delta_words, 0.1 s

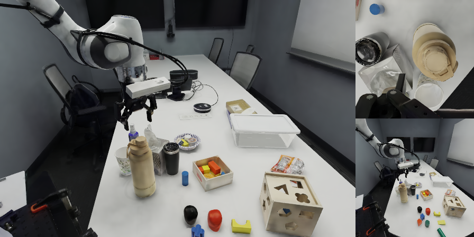R -148 347 625, 0 100 0, -77 0 -64, 88. Camera 664, -1 46 89, 100 3 0

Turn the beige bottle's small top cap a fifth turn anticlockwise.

done
